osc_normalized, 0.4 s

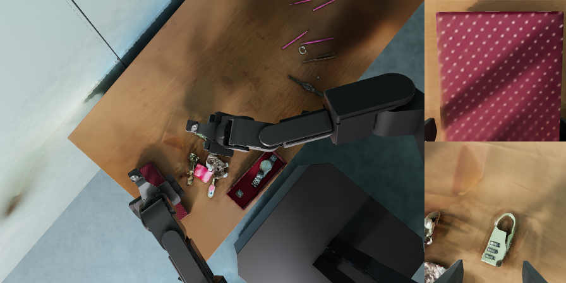R 556 -13 61, 41 24 -88, 51 -86 1, 44. L 566 195 16, 33 -8 -94, -23 -97 1, 86. Camera 482 59 981, 6 -7 -100, -76 -65 0

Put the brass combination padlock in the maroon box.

[0.003, -0.001, 0.003, 0.004, 0.003, -0.004, 0.11, 0.000, 0.000, 0.000, 0.000, 0.000, 0.000, -0.74]
